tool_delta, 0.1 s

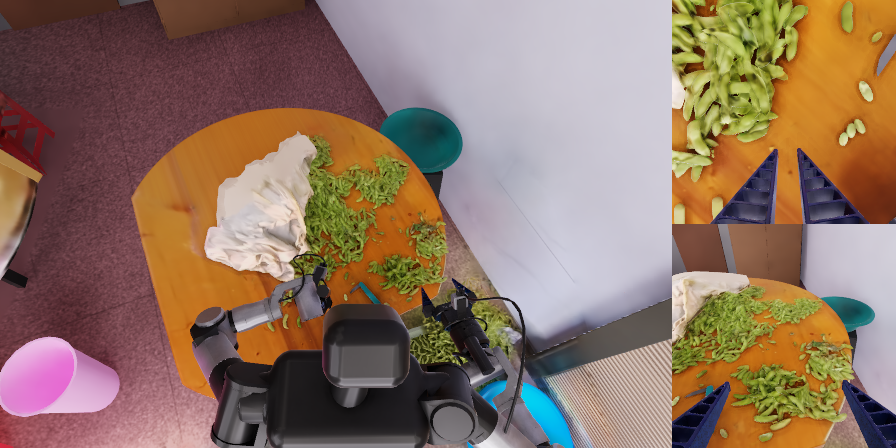R 350 1184 432, -28 25 93, 96 -1 29, 103. L -38 1357 438, 10 94 32, 95 0 -30, 20. Camera 1408, 2 88 48, 100 -2 0

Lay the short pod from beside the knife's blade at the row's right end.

L531517510500500499499
